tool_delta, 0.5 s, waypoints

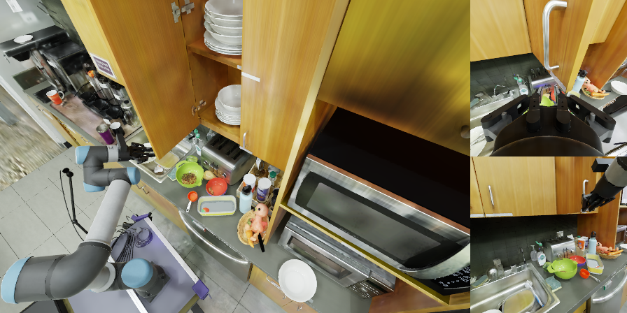R -413 835 698, 77 47 44, 50 0 -87, 28. Camera 1316, 0 78 63, 100 0 0

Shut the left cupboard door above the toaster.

R536600565514508493501
